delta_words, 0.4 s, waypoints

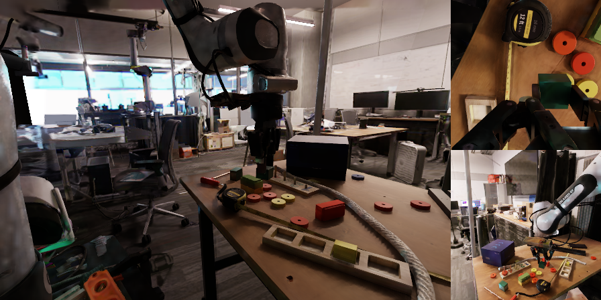R 91 149 515, -3 100 -3, 55 4 83, 33. Camera 255, -1 20 98, 100 3 0

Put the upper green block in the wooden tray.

R right 44 down 31 near 144 tipaway 1 tipright 2 close 33
